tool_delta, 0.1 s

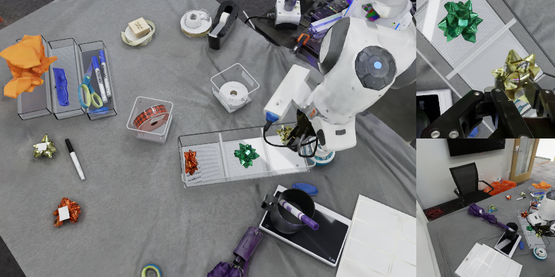R 205 772 392, -17 98 13, 56 -2 83, 31. Camera 863, 0 89 45, 100 0 0

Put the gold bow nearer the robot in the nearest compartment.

R492493530502499501469
